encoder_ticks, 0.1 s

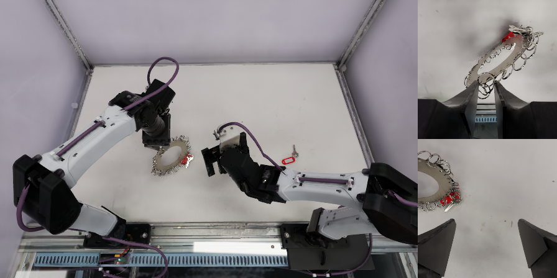R joints 64 79 36 14 34 18, 239 -13 127, 82 41 -40, 45 -90 0, 87. L joints -30 85 72 -62 -7 -30, 250 167 151, 30 -3 -95, 0 -100 3, 22. Camera -122 9 848, 49 1 -87, 0 -100 -1
2779,2951,2462,2205,2432,2248,87,1701,3016,2871,1346,1966,1709,22

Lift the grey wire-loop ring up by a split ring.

2839,3048,2468,2398,2525,2224,88,1761,3040,2983,1278,1926,1666,0
